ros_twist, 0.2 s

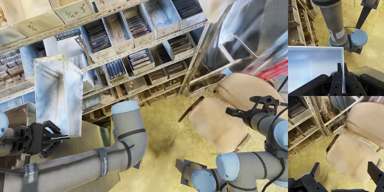R 377 -289 1094, 49 1 -87, 1 -100 0, 88. L 46 418 1247, 21 -29 -94, -92 -37 -9, 4. Camera 112 54 1760, 33 19 -93, 27 -96 -10

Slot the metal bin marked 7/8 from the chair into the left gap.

right_twist: {linear: {x: 0.000, y: 0.000, z: 0.000}, angular: {x: 0.00, y: 0.00, z: 0.00}}
right_gripper: {position: 0.088}
left_twist: {linear: {x: 0.053, y: 0.005, z: 0.005}, angular: {x: 0.02, y: 0.00, z: 0.09}}
left_gripper: {position: 0.000}
